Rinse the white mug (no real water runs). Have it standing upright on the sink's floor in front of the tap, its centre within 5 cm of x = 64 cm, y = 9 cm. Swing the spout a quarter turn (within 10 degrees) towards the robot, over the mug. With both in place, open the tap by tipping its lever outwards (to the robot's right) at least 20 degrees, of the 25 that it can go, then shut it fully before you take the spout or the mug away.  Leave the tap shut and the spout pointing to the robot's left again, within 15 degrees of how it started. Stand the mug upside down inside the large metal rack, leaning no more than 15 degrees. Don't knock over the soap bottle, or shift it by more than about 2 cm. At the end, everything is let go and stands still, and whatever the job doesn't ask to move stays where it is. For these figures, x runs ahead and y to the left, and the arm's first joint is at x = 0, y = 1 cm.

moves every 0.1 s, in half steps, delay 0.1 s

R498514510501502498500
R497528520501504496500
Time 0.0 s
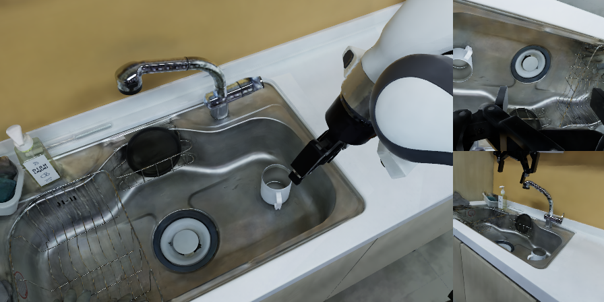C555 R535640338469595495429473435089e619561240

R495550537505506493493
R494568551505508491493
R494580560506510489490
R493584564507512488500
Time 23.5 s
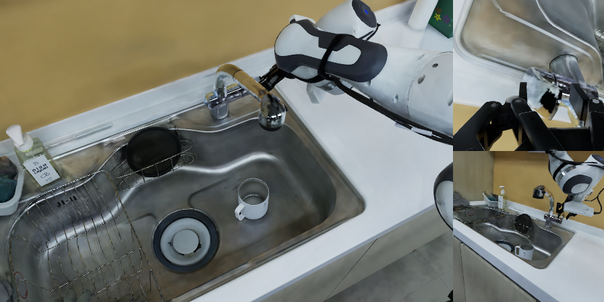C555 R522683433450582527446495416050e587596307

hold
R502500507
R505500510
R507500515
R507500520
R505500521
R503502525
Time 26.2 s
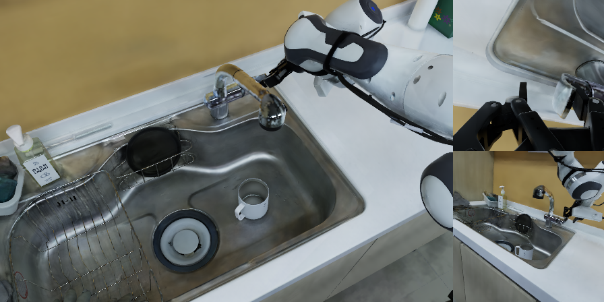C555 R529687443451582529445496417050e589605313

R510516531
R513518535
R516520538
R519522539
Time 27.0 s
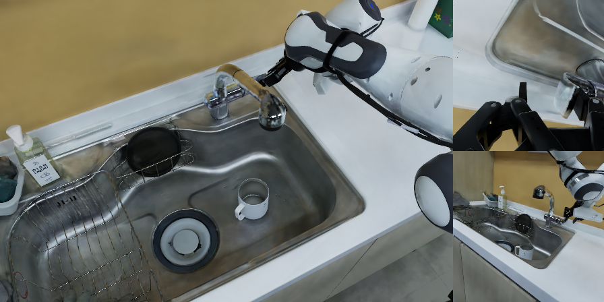C555 R528687444449582526446494416050e589608315

hold
hold
hold
R500500496
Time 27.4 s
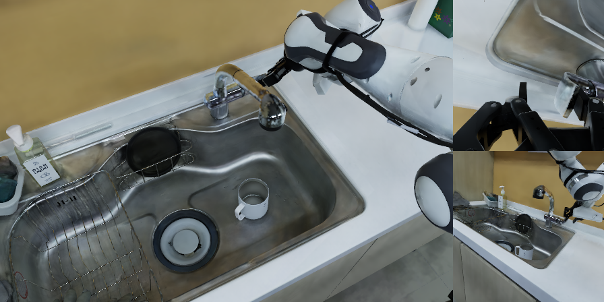C555 R527687445449582527446494416050e589608314

R499500491
R497500486
R496500483
R496500483
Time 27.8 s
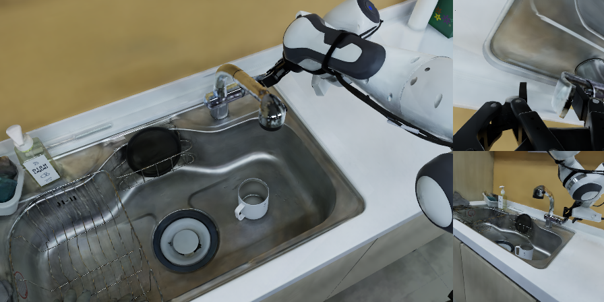C555 R527687444449582527446494416050e589607314

R496500483
R494500481
R494500483
R494500481
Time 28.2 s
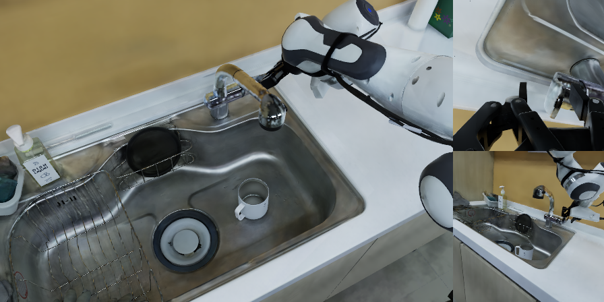C555 R526687442449582527446494416050e589605313

R493500480
R494500483
R494498483
R494498483
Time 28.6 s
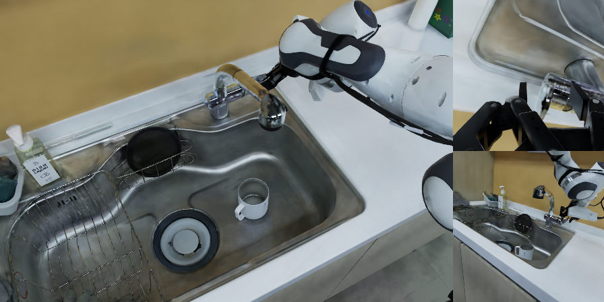C555 R524687439449582527446494416050e588603312

R494498483
R494498483
R492498482
R494496483
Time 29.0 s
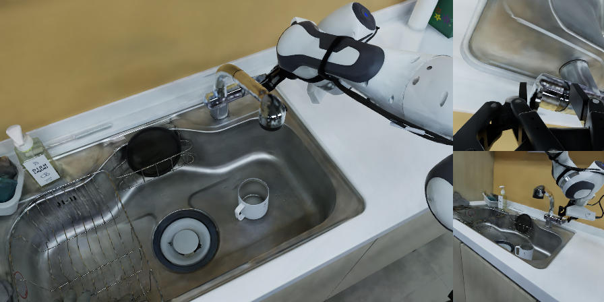C555 R523687437450582527446494416050e588601310

R494494483
R492494482
R488494481
R487492478
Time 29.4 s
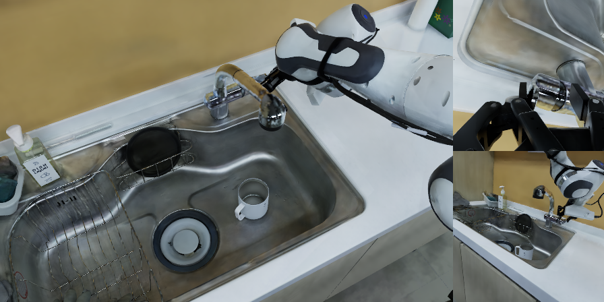C555 R523687436450582528445495416050e588599309

R484490475
R483490477
R481490476
R479490475
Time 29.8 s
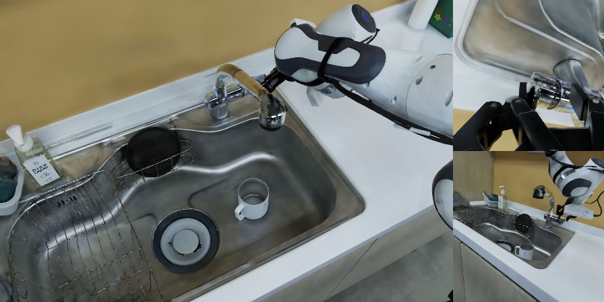C555 R522685434450582528445495416050e588597308

R479492475
R478492474
R476492474
R475492476
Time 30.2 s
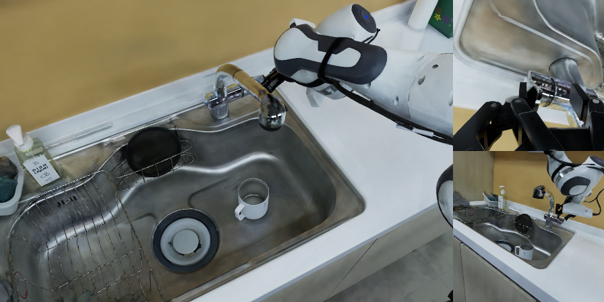C555 R522684432451582528445496416050e588596307

R473492475
R471492474
R471494474
R469494475
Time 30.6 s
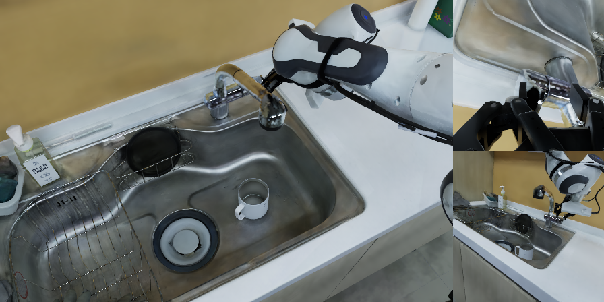C555 R521683430451582528446496416050e588594305

R467494475
R466496477
R463494473
R458492469495500502500
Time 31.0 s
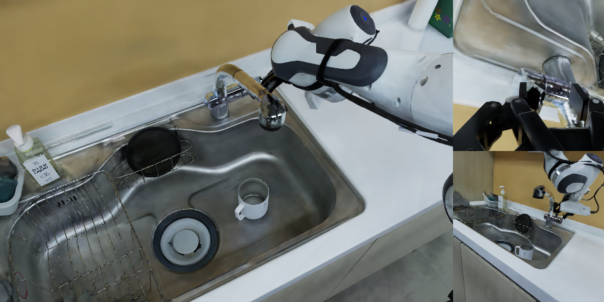C555 R520683430451582529446497416050e587593304

R457492467495500502500
R452490463492498503500
R447490459492498503500
R500500500500500500500
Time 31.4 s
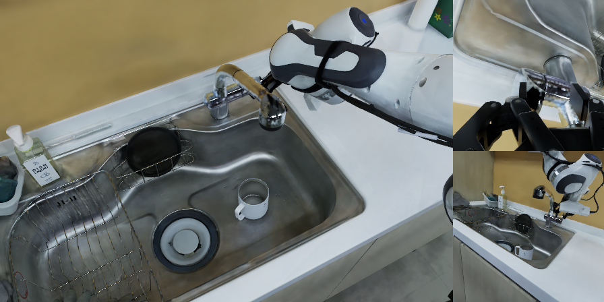C555 R520683430452582530445498417050e587593304

hold
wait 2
R506484500
R515470501
R529444481
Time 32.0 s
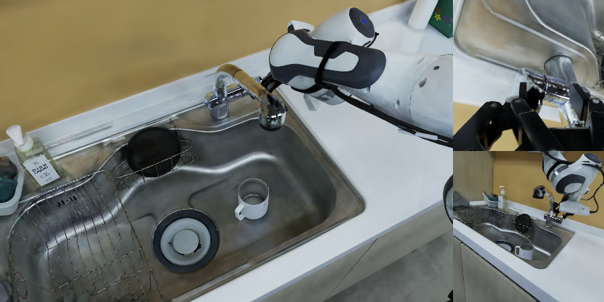C555 R520682430452582531444499417050e587592303

R543422459
R551408432494496493491
R554400414488494487491
R548400401481490476474
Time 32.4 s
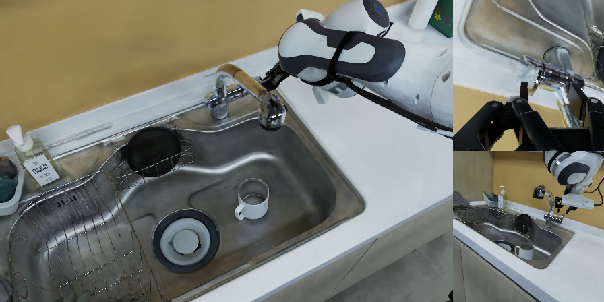C555 R525672426452582532445500417044e590585298

R541402396476490467481
R513418402477494470471
R490434413482496474482
R463460428487500482483
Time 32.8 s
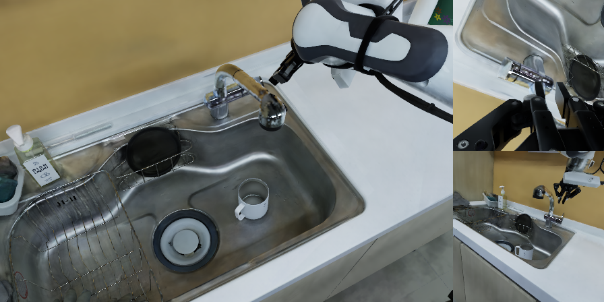C555 R528656413462590522451501413014e593576288

R448480440492500488493
R439494447497496490492
R437500453503492493500
R435500458509484493500
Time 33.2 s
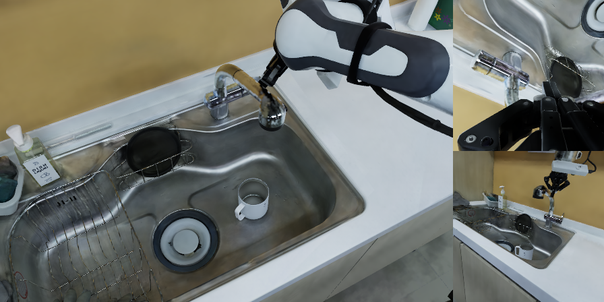C555 R519652403466592519455502411001e591573283

R429500462515480493500
R418498469517474494500
R412498473519470494500
R409498485521468495500
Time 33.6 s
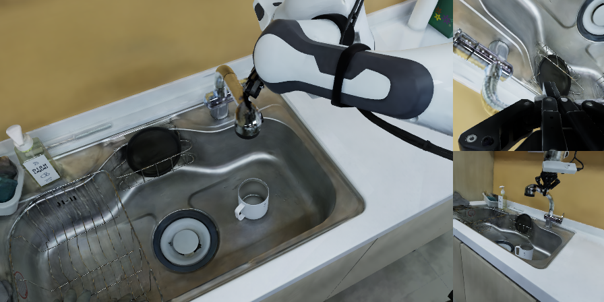C555 R509652397467592521465509407000e589573280

R410498496523466496500
R406498511523466496500
R401498525526464495500
R399498541526466495500
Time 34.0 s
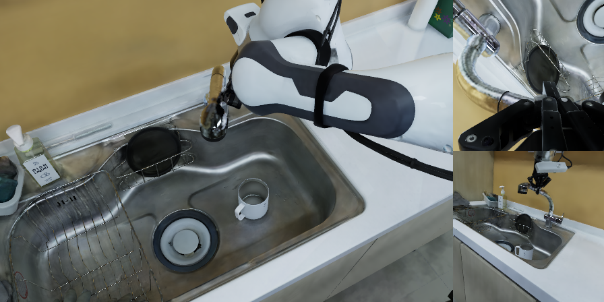C555 R498653393466591525482520404000e587574280

R395496550525466497500
R398494562525466497500
R400494571525466497500
R404494584527466497500
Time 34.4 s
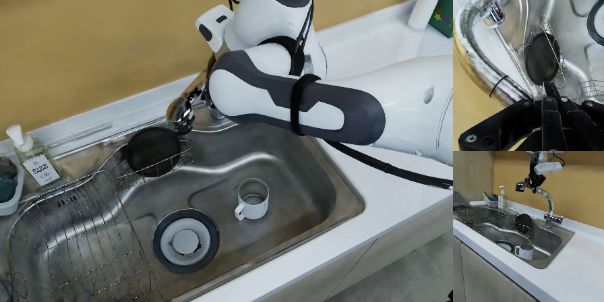C555 R487653395464589528501530405000e582578283

R407494593527464497500
R419494596526468499500
R430494593524472498500
R448496581517480500500
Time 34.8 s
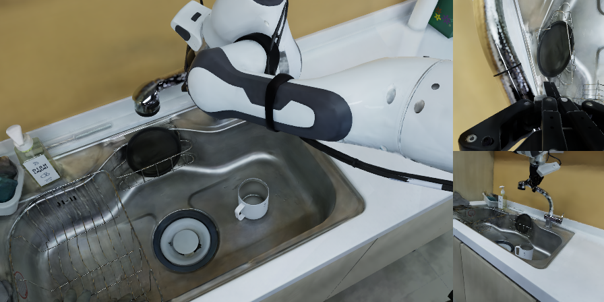C555 R477652402461587531518540410000e577584289

R461496571513486500500
R482500542508490495500
R496504516506492489500
R513508482503494480500
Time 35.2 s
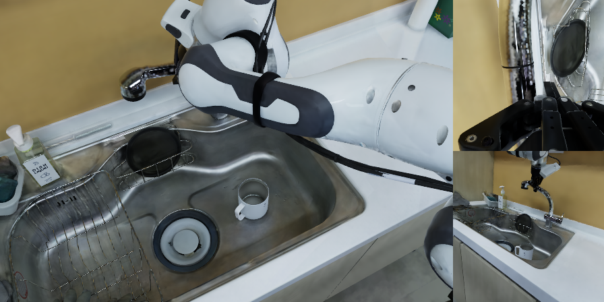C555 R472652407459585533526546415000e574590293

R524514453502492471500
R534522432501492464500
R547528420500496461500
R558536419500498460514
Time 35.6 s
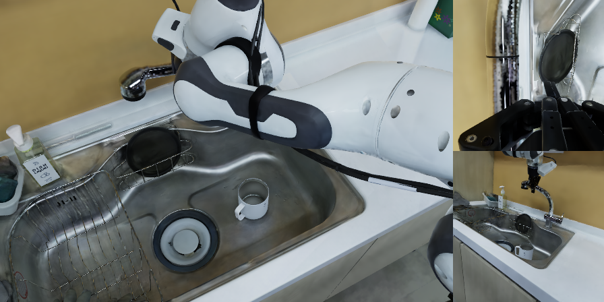C555 R473655401468589534537545419000e573588290

R565544424500498460507
R569554432501498458512
R568560438501500458500
R565564446501500458517
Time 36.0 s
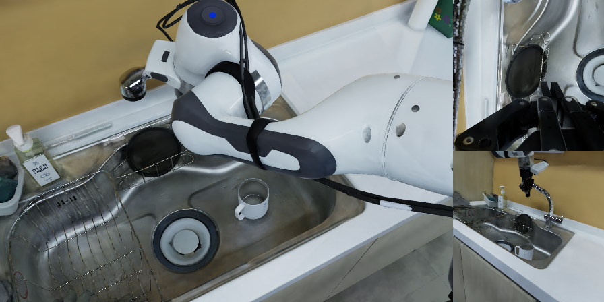C555 R479662390484593534550537421010e573583284

R564566449501500458511
R561566452503498458518
R559564456505498459510
R559562458505498459517
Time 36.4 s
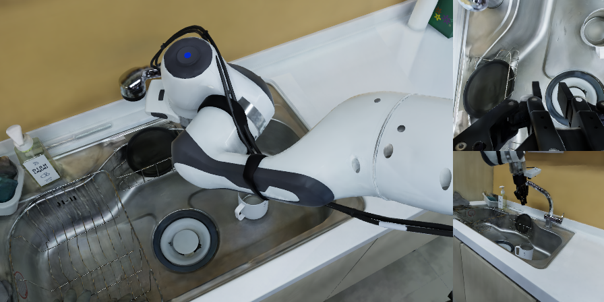C555 R487673381502594534560526424028e572582281

R559560458505500459509
R555560461505500459517
R552562464507500460509
R548566469509498460515
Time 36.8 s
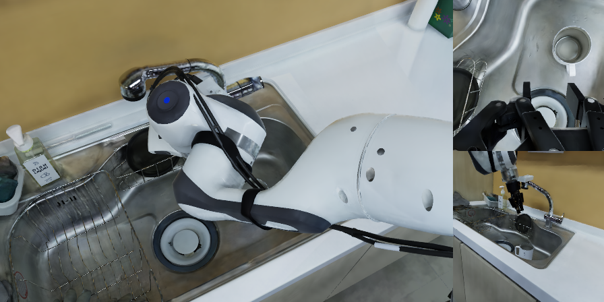C555 R494683373519592535568514428047e569582278

R545568472508498462507
R541572477509500465512
R538574480508500467506
R530578488508502473510
